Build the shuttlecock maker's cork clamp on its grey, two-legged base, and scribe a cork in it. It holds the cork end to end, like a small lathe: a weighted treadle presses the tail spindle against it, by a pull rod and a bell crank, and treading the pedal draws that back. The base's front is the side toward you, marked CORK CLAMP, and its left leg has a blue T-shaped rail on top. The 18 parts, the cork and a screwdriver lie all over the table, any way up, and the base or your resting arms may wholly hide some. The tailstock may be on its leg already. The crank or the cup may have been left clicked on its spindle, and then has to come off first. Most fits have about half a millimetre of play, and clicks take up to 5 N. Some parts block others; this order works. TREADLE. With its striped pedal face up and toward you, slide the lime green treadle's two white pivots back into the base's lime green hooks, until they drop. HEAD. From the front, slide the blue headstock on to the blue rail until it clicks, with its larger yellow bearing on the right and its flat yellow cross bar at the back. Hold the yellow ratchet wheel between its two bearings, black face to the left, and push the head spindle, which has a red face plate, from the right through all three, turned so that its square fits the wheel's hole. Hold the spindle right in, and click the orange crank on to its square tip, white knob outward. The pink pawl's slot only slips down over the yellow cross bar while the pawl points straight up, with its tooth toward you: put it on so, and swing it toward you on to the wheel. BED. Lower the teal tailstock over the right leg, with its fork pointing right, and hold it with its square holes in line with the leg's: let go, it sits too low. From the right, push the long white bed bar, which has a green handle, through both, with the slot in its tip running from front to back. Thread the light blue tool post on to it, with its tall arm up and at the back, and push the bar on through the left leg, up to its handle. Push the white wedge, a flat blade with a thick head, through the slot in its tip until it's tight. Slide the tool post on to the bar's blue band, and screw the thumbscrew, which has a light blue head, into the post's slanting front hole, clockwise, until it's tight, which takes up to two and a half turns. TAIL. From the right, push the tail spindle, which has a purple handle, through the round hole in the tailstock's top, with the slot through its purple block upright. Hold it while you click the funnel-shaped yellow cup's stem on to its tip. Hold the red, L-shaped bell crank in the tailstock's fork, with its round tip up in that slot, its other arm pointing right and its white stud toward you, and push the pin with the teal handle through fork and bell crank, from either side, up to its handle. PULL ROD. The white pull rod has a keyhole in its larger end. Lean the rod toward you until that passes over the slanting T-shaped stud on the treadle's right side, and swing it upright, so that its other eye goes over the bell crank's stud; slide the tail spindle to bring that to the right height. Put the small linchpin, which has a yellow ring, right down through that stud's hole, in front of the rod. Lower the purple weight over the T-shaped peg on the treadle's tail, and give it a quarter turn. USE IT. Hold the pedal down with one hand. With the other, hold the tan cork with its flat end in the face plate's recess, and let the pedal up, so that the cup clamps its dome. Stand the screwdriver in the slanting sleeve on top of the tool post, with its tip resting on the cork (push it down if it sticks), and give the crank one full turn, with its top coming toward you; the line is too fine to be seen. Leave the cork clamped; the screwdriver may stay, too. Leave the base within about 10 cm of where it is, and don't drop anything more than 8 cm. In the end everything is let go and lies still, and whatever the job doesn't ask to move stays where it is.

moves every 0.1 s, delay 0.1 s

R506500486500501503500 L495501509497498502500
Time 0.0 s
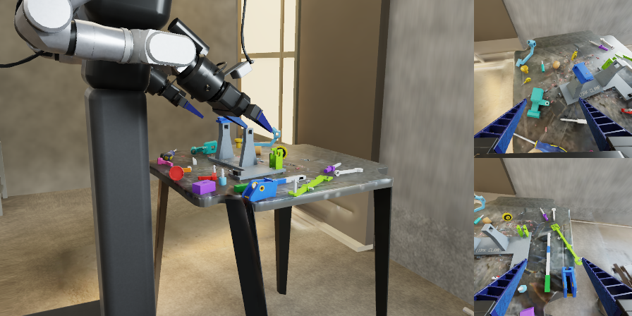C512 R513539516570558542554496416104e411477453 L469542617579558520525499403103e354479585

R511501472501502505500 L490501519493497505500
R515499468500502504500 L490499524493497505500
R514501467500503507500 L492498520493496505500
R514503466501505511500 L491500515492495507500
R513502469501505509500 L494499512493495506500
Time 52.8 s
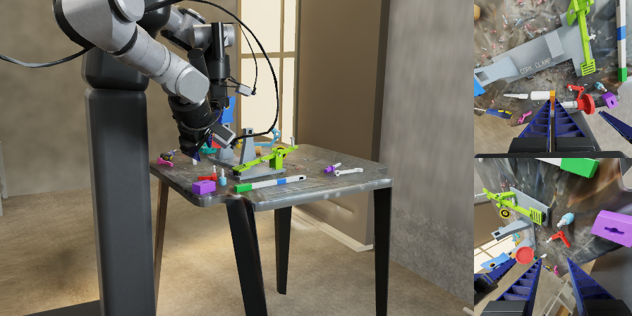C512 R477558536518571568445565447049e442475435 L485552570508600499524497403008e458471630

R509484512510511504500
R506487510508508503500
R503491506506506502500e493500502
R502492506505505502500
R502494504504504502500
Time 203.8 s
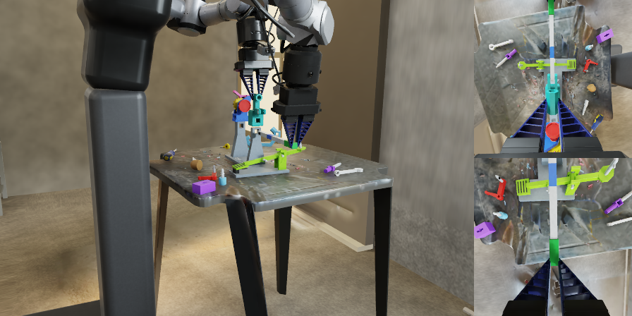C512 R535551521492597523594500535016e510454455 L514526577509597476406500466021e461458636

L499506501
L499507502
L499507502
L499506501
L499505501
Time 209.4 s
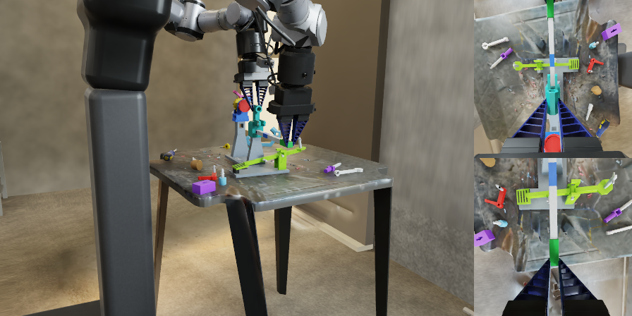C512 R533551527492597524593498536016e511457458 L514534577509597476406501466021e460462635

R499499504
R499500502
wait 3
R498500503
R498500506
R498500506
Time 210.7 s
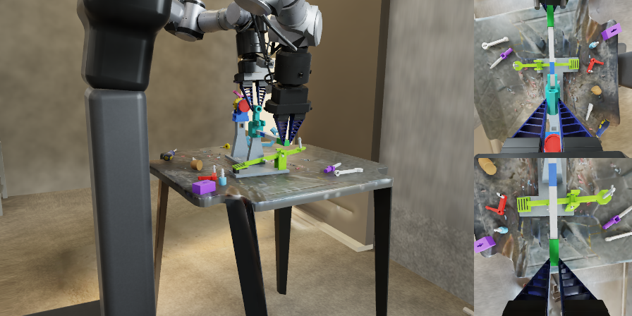C512 R531551532492597525593498536016e512458461 L514534577509597476406501466021e460462635

hold
hold
L500500500500500500514
L500500500500500500510
L500500500500500500507
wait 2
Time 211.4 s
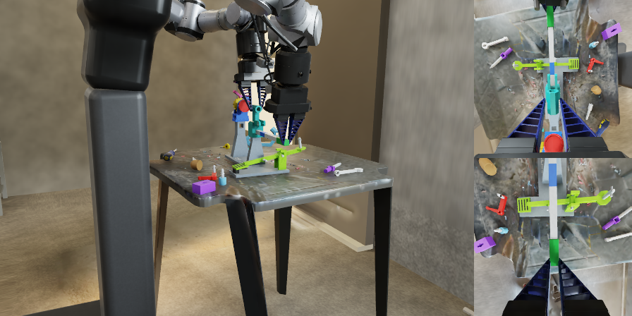C512 R531551532492597525593498536016e512458461 L514534577509597476406501466030e460462635

hold
L499489503
L498478506
L501475508500496499500
L502478508500493499500
L505488510499488499500
L509496512499483499500
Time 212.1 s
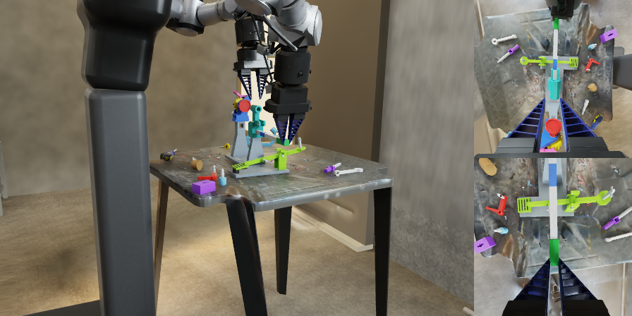C512 R531551532492597525593498536016e512458461 L514525581512596477409501459030e459457638

L509501513500482500500
L510501512499482499500
L510501514499481499500
L508502514499481499500
L508502512498481499500e495509502
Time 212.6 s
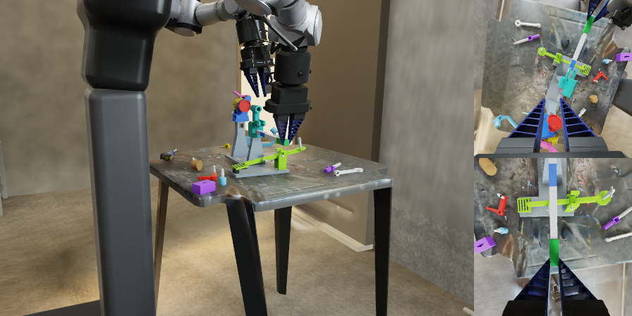C512 R531551532492597525593498536016e512458461 L519524588521596481428501430030e457458640

L507503512498481500500e495510501
L506503512498481500500
L507503513498482499500
L507504514498482499500
L507504514497481499500
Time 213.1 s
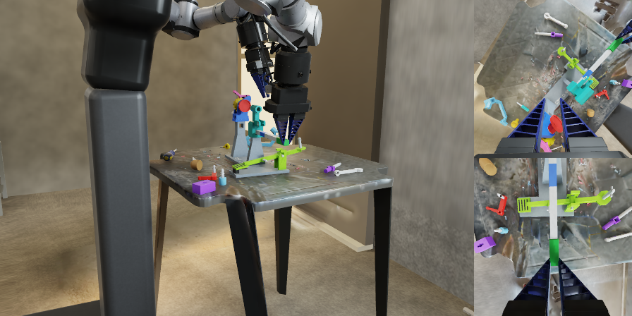C512 R531551532492597525593498536016e512458461 L524525594528595486457499410030e454461641

L506504514497481499500
L506505515497481499500
L506505514497481499500
L505505515497481499500
L505505514497482499500
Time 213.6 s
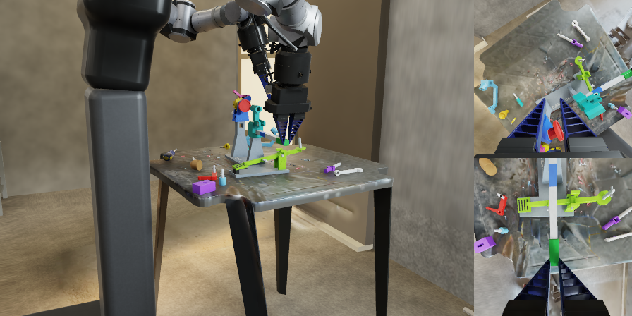C512 R531551532492597525593498536016e512458461 L527527601533594491488495401030e452463642

L505506515497482499500
L505507515496481499500
L504507515496481499500e495512497
L503507515497482499500e495512497
L503507514496481499500
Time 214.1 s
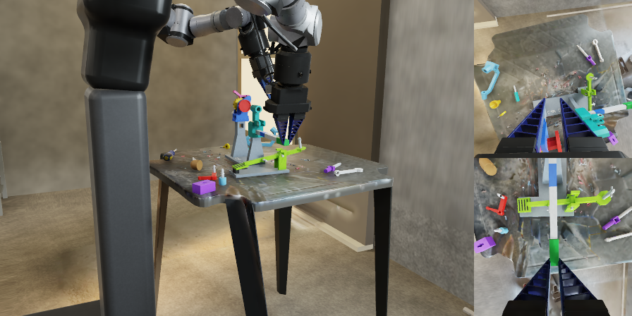C512 R531551532492597525593498536016e512458461 L530530609538593498525488404030e449467642

L503507515496481499500
L503508515496482499500
L503508515496482498500
L502508516496481498500
L501509516496481499500
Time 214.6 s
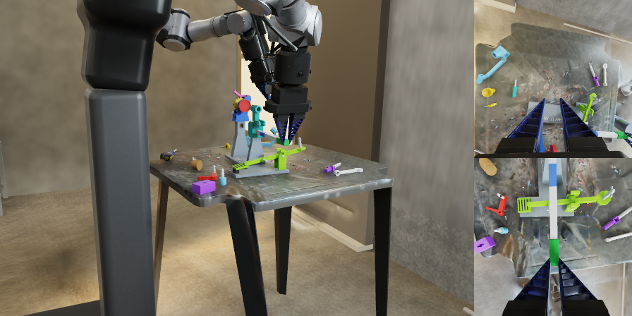C512 R531551532492597525593498536016e512458461 L532533617540592505556480419030e447470642

L502509516496482498500
L502509516496482498500
L501509516496482498500
L501509516496481498500
L500510517496481498500e496512494
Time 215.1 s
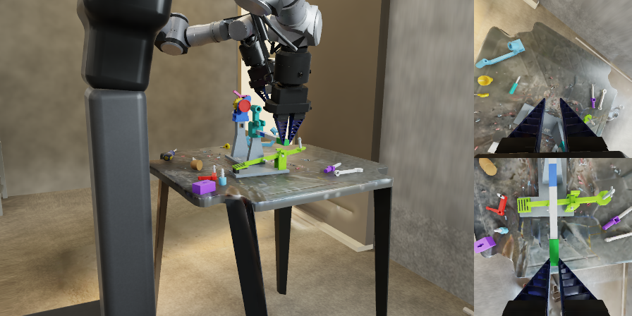C512 R531551532492597525593498536016e512458461 L533537626540591513579473445030e445474641

L500510517496482497500e495513493
L499510518496481497500
L499510518496481498500
L500510517496482497500
L499510518496482497500
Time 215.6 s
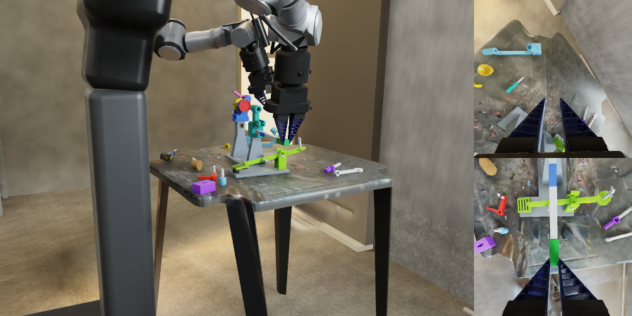C512 R531551532492597525593498536016e512458461 L534541635540590520591465477030e444479638

L498510518496482497500
L499510519497481497500
L498511518497481497500
L498511518496482496500
L497511519496482496500
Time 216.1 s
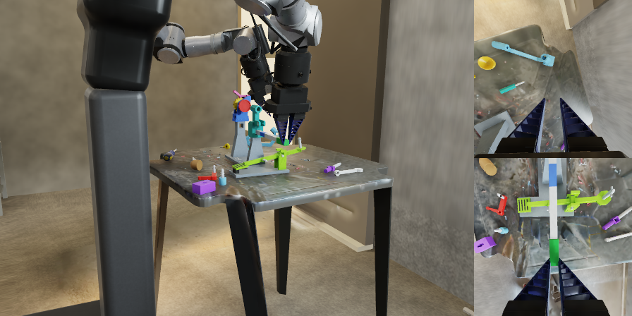C512 R531551532492597525593498536016e512458461 L534545644537589527590458511030e443482636

L496511520497482496500
L496511519497482496500
L496510517497483496500
L496509514498486497500e500508491
L497507512498489498500e501507492
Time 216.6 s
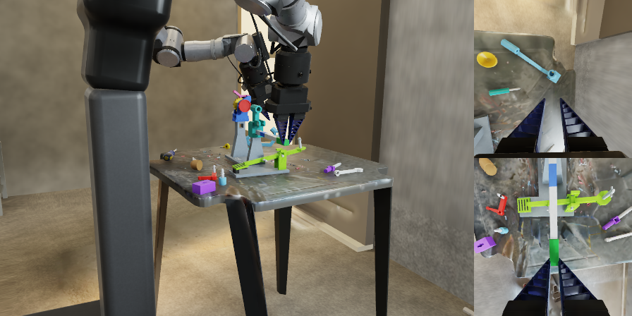C512 R531551532492597525593498536016e512458461 L533549654535587534578453540030e442484634

L497505506498493499500
L498504506499495499500
L498505505499494499500
L497505506500494499500
L498504505500495499500
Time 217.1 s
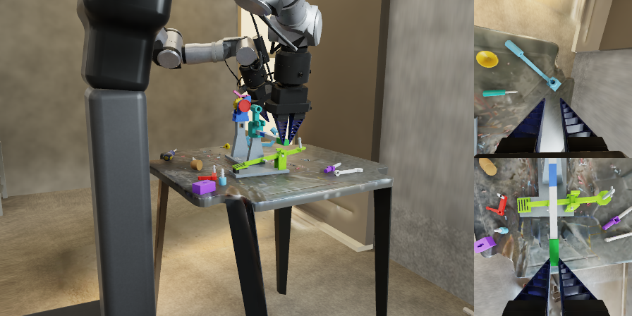C512 R531551532492597525593498536016e512458461 L532551658533587536572452551030e442486632

L498504505499495499500
L498504505499495499500
L499503505499496499500
L499502503
hold
